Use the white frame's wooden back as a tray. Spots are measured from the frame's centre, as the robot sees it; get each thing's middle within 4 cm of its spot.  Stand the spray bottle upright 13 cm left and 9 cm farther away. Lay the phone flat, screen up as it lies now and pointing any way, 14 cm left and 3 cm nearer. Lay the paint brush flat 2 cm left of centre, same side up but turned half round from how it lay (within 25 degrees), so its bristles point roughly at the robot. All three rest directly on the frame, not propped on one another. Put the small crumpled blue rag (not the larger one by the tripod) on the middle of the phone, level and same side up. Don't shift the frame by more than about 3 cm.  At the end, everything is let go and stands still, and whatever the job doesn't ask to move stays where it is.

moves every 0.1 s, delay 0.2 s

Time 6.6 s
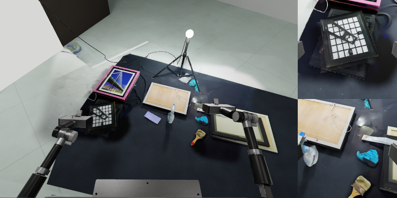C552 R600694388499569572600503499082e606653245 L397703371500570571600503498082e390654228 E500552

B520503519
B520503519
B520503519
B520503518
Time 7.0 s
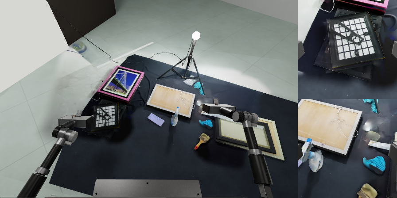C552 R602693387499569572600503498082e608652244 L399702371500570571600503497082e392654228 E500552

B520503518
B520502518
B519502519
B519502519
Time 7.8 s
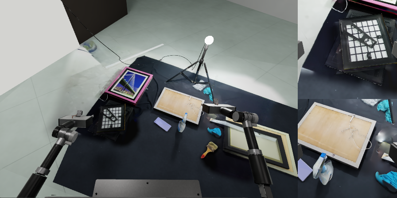C553 R603696389499569572600503499082e609655246 L399705372499570571600503498082e393657229 E500552

B520503519
B520503519
B520502519
B520502519
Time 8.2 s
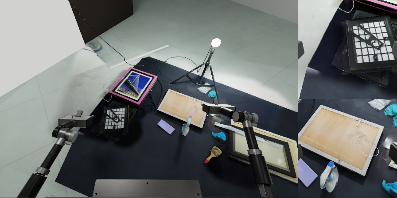C552 R602697388498569572600503499082e609656245 L399706370499570571600503498082e393657227 E500552

B520502519
B520503518
B520503519
B520503519
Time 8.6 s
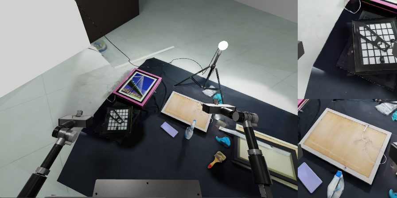C552 R604693391499569572600503499082e610652248 L401702375500570571600503498082e394654232 E500552

B520502519
B520502519
B520502519
B520503519
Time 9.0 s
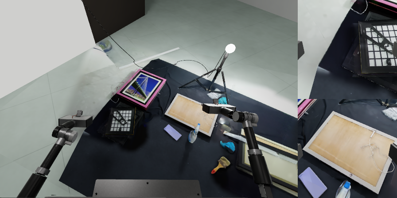C552 R603692392498569572600503500082e611651248 L400701372499570571600503499082e395653229 E500552

B520503519
B520503519
B520502518
B519502518
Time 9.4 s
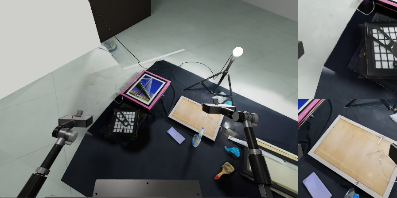C552 R602693390499569572600503499082e608652247 L399703374500570571600503498082e392654231 E500552

B519502519
B519502519
B520503519
B520503519
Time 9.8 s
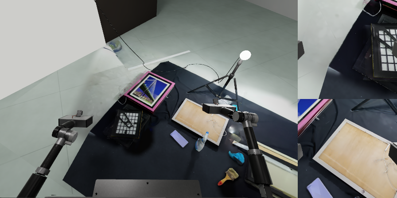C552 R601691390499569572600503499082e608650246 L398700373500570571600503498082e391652230 E500552

B520503519
B520502519
B520502519
B520502519
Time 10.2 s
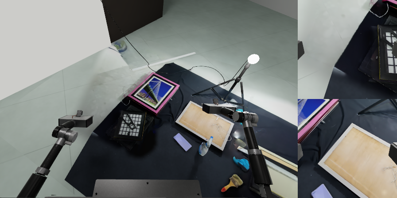C552 R601692390499569572600503499082e608651247 L398702373499570571600503498082e392653231 E500552

B520502519
B520502519
B520502519
B520503519
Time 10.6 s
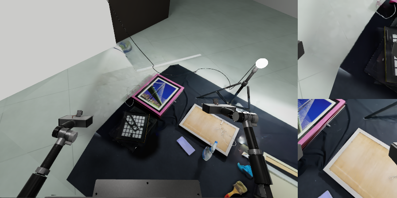C552 R599689389499569572600503498082e604648245 L395699374500570571600503497082e387650231 E500552

B520503518
B520503518
B520502519
B520502519
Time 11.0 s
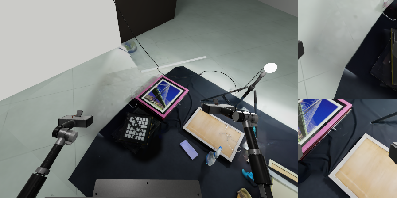C551 R602692392499569572600503498082e608651249 L399702377500570571600503497082e391653234 E500552

B520502519
B520502519
B520502519
B520502519
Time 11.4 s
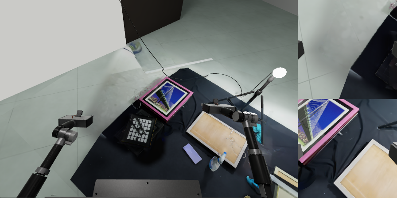C552 R600693391498569572600503500082e607652247 L397702372499570571600503499082e391653229 E500552

B520502519
B520502519
B520502519
B520502519
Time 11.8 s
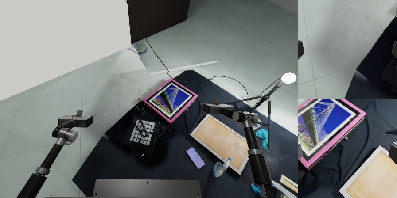C550 R599689396498569572600503500082e606648253 L396699378499570571600503499082e390650235 E500552

B520502518
B520502518
B520502518
B520502519
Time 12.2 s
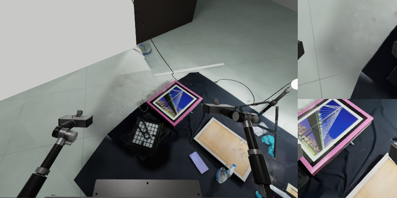C552 R602692392497569572600503501082e611651249 L399701370498570571600503500082e395653228 E500552

B520502519
B520502519
B520502519
B520502519
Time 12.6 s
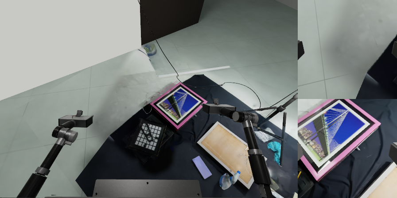C551 R601686393497569572600503501082e610645250 L398696373498570571600503500082e394647230 E500552

B515502514
B510501508
B506501504
hold
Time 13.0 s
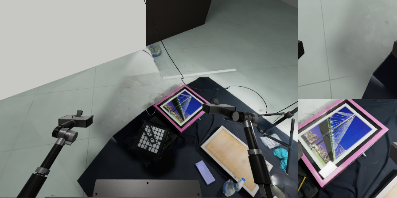C552 R599690391499569572600503499082e606649247 L396700374500570571600503498082e389651231 E500552

hold
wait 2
R497513495497498499500e501500499
R490546479491494497500e505501495
R484587455482490495500e509501490
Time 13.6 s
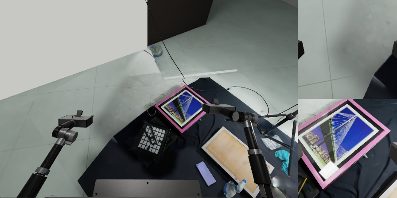C552 R599690389499570572600503499082e605649245 L396700373500570571600503497082e389651230 E500552

R485616429475486494500e512501487
R494630404471484493500e515501485
R507628383469484492500e517500483
R510571427482491495500e510500489
